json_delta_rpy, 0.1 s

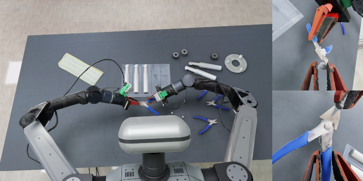R 409 -41 125, -22 86 -47, 86 40 31, 14. L 387 37 166, -2 -82 -57, -77 -35 53, 10. Camera 28 43 1165, 39 -1 -92, -7 -100 -2

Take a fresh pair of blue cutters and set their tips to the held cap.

{"right": {"position": {"x": -0.4, "y": -0.1, "z": -0.1}, "grip": 0.00}, "left": {"position": {"x": 0.1, "y": 0.4, "z": -0.1}, "rotation": {"roll": 0.3, "pitch": -8.8, "yaw": -6.2}, "grip": 0.00}}
